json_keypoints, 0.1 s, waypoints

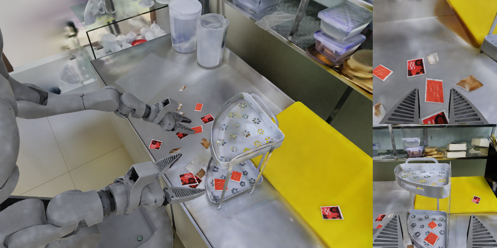R 330 -258 318, 92 0 -38, -2 -100 -3, 119. L 549 68 40, 73 -24 -64, -31 -95 0, 55. Camera 126 -553 983, 34 53 -78, 84 -54 0
{"right": {"points": [219.7, -257.3, 363.7, 331.7, -188.7, 319.8, 329.2, -327.2, 315.5]}, "left": {"points": [461.7, 96.3, 116.7, 537.6, 32.1, 39.7, 560.8, 103.4, 39.6]}}

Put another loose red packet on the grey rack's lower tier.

{"left": {"points": [471.4, 93.0, 111.1, 547.8, 30.7, 34.3, 569.7, 97.4, 34.1]}}
